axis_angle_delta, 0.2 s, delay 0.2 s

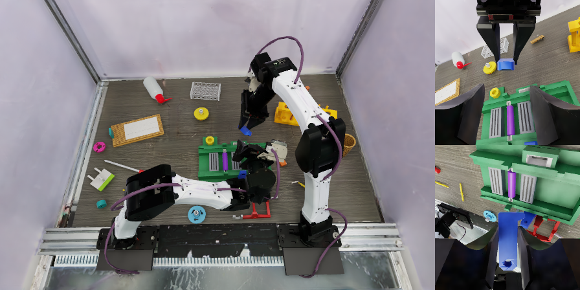R 337 -101 195, 0 42 -91, 0 -91 -42, 24. L 251 -110 212, 100 0 0, 0 -90 -43, 60. Camera -171 -29 950, 50 2 -87, -1 -100 -3

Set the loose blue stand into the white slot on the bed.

right position: 0.2 0.0 -0.4; rotation: -0.65 0.75 -0.08 0.5; gripper: 1.0
left position: 0.0 0.0 0.0; rotation: -0.51 0.49 -0.71 0.1; gripper: 6.0
